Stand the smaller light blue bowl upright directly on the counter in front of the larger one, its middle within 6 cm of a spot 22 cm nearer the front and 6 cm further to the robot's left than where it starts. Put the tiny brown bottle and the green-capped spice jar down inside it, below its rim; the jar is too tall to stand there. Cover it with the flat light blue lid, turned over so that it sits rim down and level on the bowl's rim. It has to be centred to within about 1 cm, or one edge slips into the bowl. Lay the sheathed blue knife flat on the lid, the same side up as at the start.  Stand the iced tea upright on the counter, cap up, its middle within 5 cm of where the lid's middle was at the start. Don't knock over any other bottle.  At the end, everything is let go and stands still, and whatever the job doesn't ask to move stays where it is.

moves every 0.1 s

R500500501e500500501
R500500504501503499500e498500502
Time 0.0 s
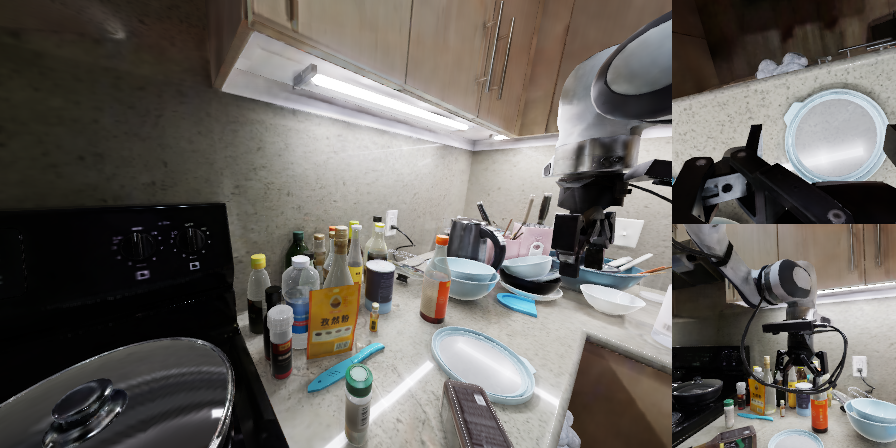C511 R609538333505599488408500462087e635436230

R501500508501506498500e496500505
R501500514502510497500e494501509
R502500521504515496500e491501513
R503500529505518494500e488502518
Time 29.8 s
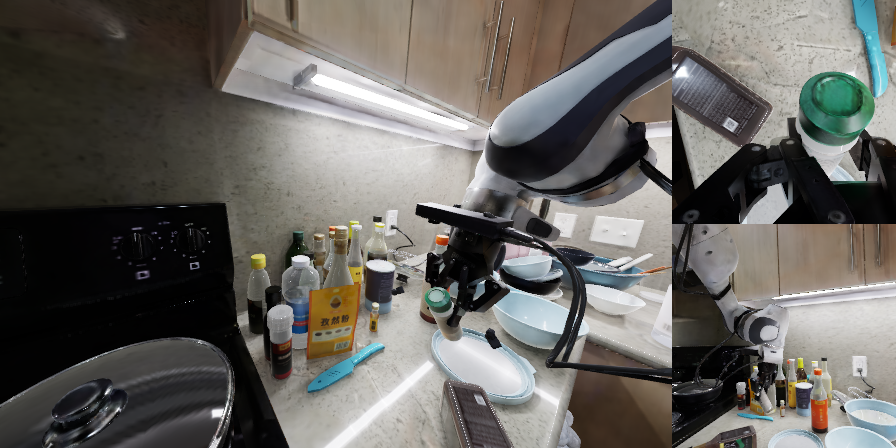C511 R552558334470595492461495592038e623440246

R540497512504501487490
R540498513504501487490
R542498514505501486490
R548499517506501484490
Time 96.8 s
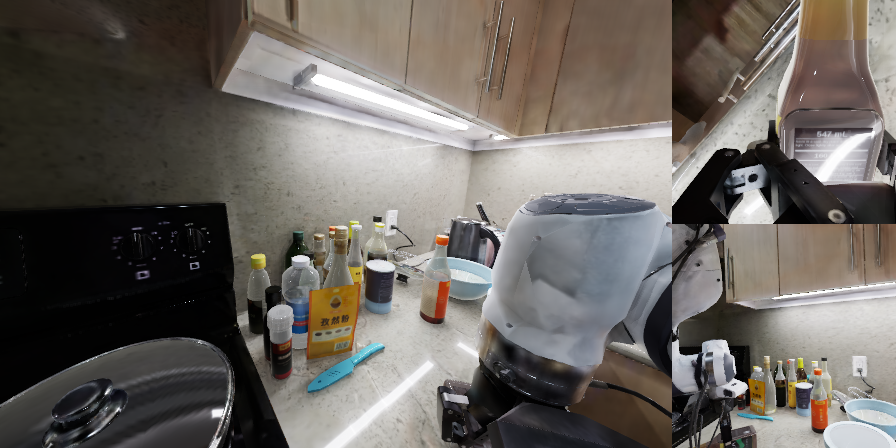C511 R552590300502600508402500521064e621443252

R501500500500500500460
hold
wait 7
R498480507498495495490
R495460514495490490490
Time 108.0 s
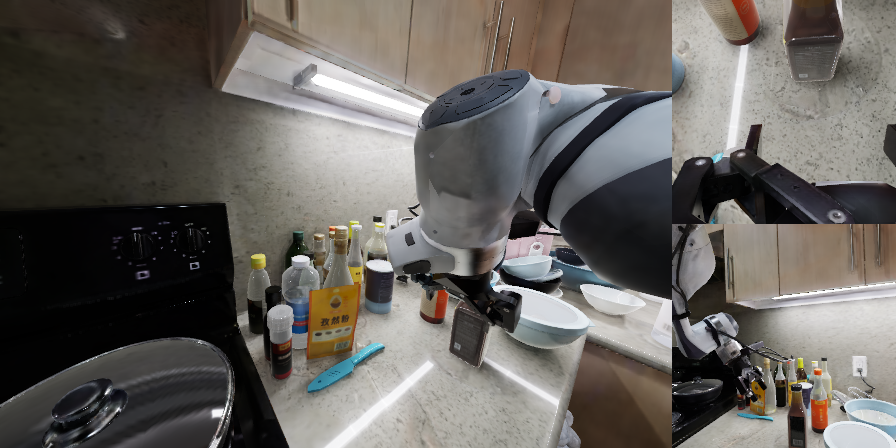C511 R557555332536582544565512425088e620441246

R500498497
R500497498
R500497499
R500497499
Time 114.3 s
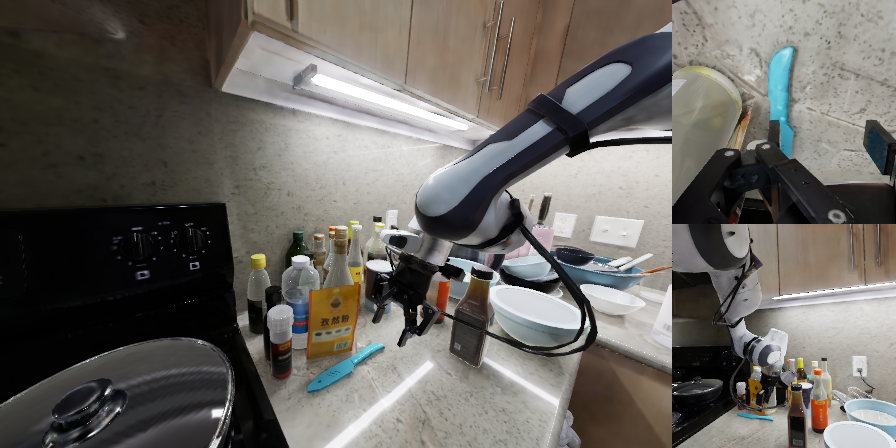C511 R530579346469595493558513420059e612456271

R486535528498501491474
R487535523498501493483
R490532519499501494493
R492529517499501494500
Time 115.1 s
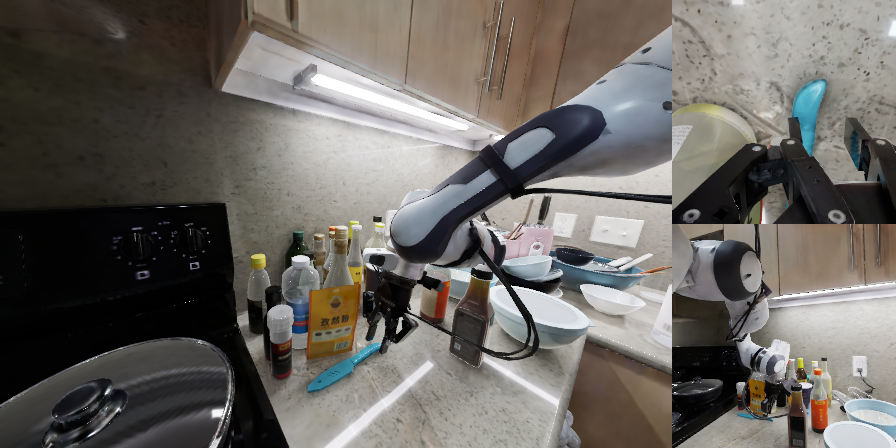C511 R526590352475596490559507419037e606466280

R495517511500501495500
R496518511500501496500
R497515510501501496500
R497513509501501496500
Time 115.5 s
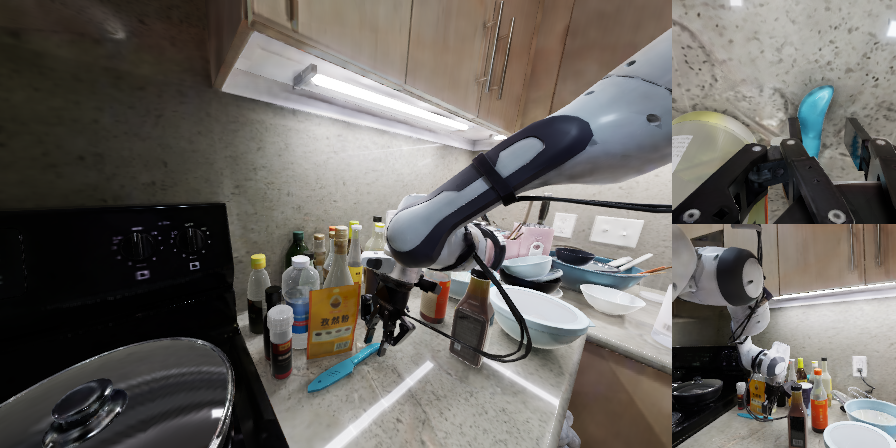C511 R526593352476596490559506419037e605468281

R498510509501501496500
R497509508501501496500
R498509508501501496500
R498509508501501496500
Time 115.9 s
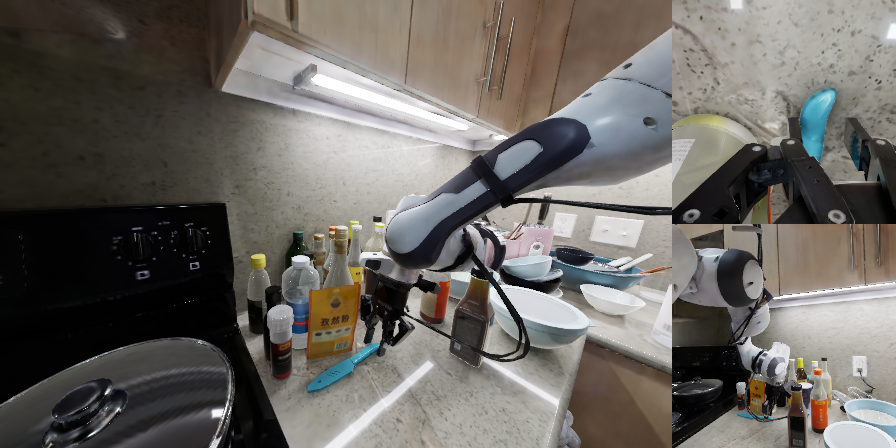C511 R526593353477597491558506419037e605469281

R498508506
R498506505
R499503503
hold
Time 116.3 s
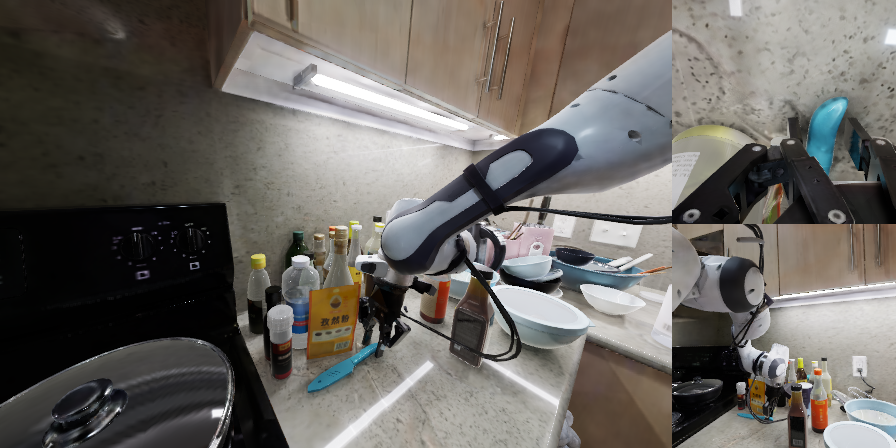C511 R525596355479597491558505419037e603471282

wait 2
R501499498
R501499498
R501499498
R501499498
R501499498
R501499498
R501499498
R501499498500499500462
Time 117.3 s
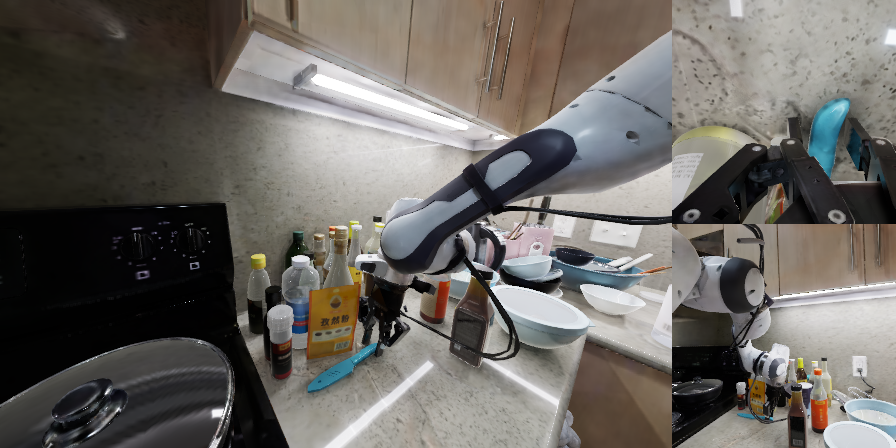C511 R525595355479597491558505419035e603471282

R501499498500499500462
R501499498500499500466
R501499498500499500476
R501499498500499500477
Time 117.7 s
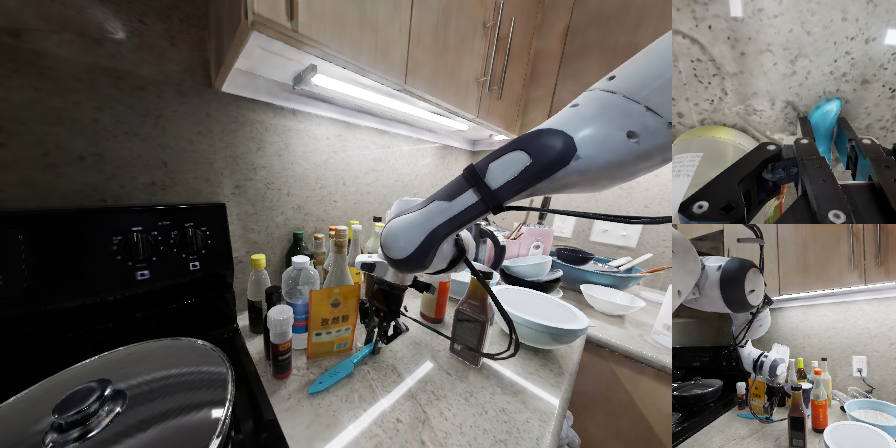C511 R525595355479597491558505419022e603471282

R501499498500499500477
R501499498500500500477
R501499499
hold
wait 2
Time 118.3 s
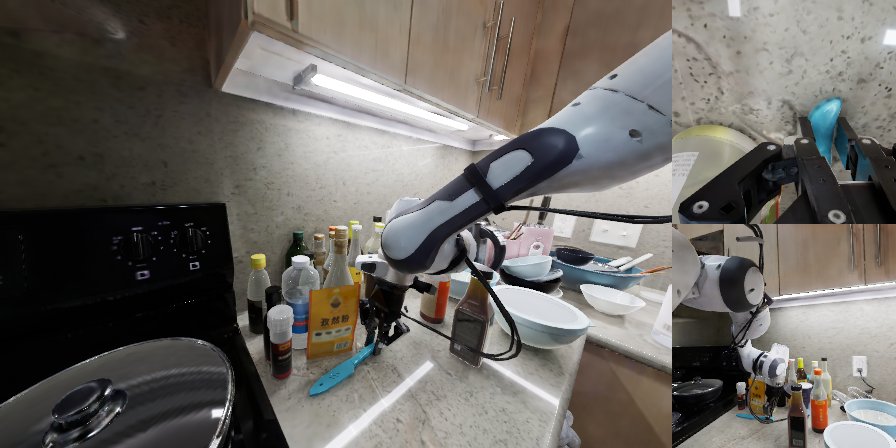C511 R525595354480597491558504419022e604470282

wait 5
R504478495
R508455489
R514436480
R519425471
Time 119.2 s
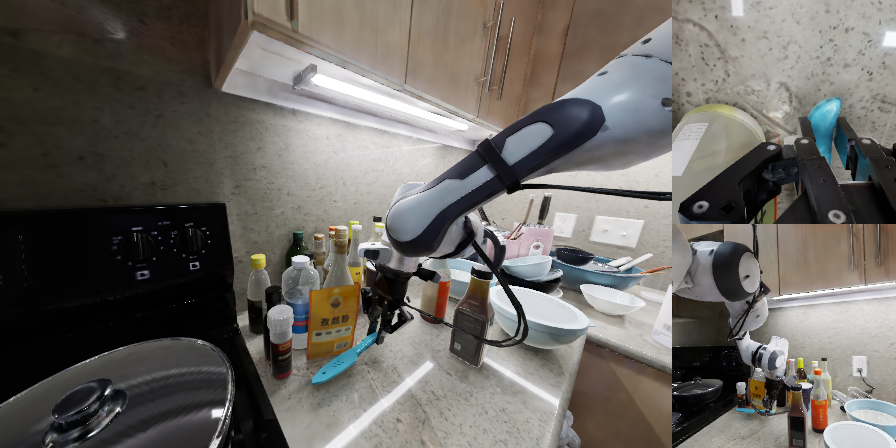C511 R527585353480598492559505419022e606464277

R528427462
R536434455
R541452456498503501490
R543466459498502502490
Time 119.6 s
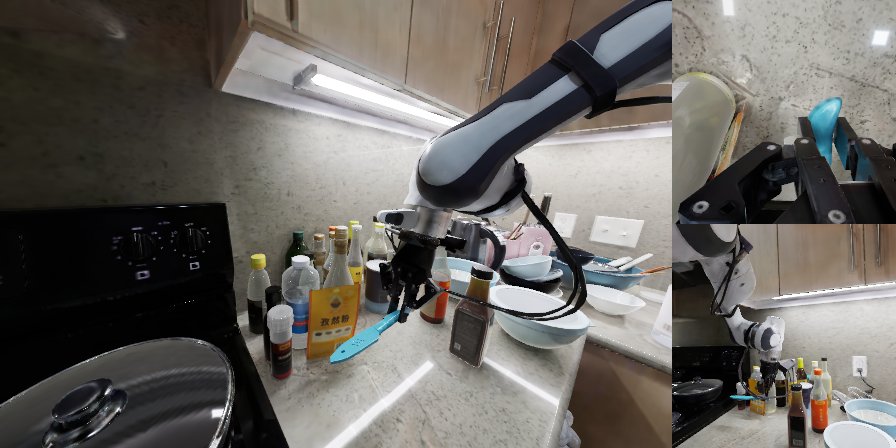C511 R534567345481598492558505419022e613451265

R542476463498502502490
R531485472
R529486474
R529485474499501503490
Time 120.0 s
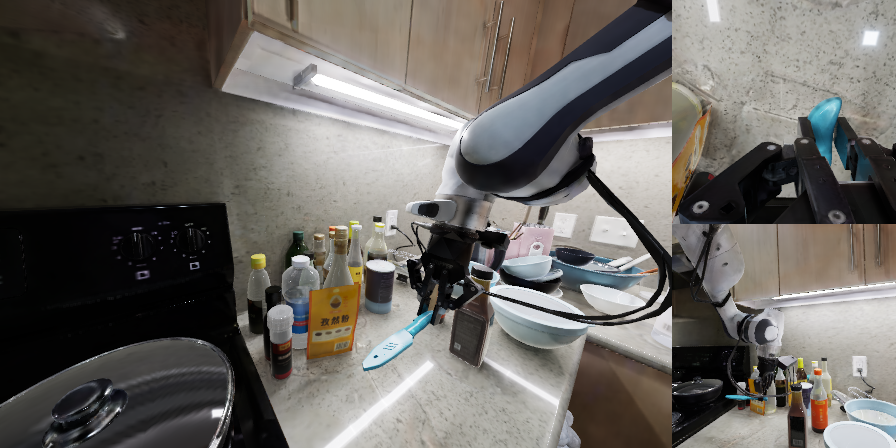C511 R547561336481598492557504418022e619443252

R533484472499501503490
R526485477
R530484480500501503490
R532483482500502503490
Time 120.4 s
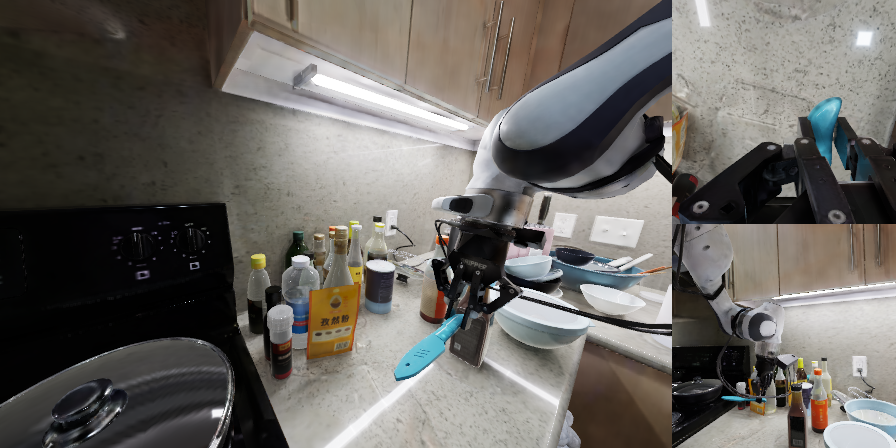C511 R557558329481598492556504417022e622440243

R538483482500502503490
R530485486500502503490
R531485491500502503490
R533486496500502503490
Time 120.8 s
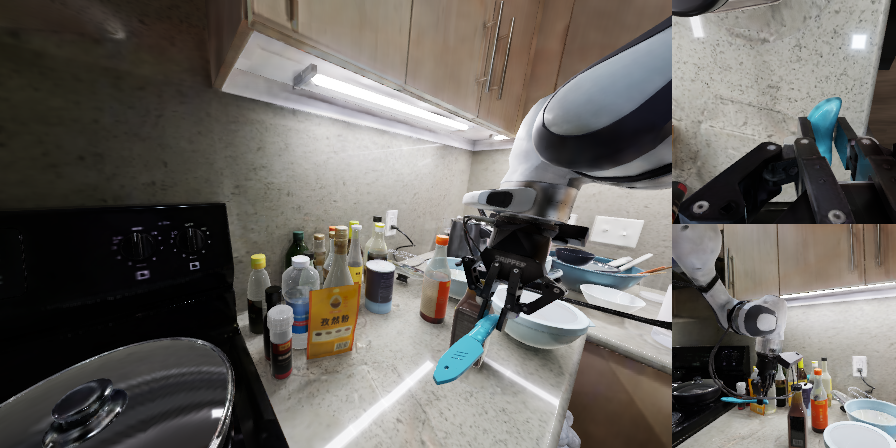C511 R567555326482598492554504416022e625437234

R539487500499503504490
R530489501499502504490
R529490507500502504490
R529491512500502504490
